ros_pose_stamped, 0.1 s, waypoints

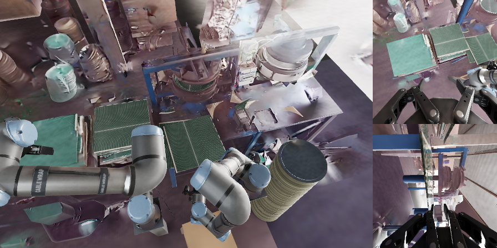R 186 -64 19, 93 -36 1, -1 0 100, 30. L 247 608 515, 30 -10 -95, -30 -95 0, 88. Camera -231 138 1261, 52 -13 -85, -26 -97 0
right_pose: {position: {x: 0.1857, y: -0.0640, z: 0.0192}, orientation: {x: 0.581, y: 0.399, z: 0.401, w: 0.585}}
right_gripper: {position: 0.0304}
left_pose: {position: {x: 0.2473, y: 0.6082, z: 0.5150}, orientation: {x: 0.976, y: -0.149, z: 0.158, w: 0.025}}
left_gripper: {position: 0.0876}

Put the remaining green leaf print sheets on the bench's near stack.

right_pose: {position: {x: 0.1900, y: -0.0687, z: 0.0053}, orientation: {x: 0.583, y: 0.398, z: 0.402, w: 0.583}}
right_gripper: {position: 0.0296}
left_pose: {position: {x: 0.2469, y: 0.6082, z: 0.5149}, orientation: {x: 0.976, y: -0.148, z: 0.158, w: 0.025}}
left_gripper: {position: 0.0875}
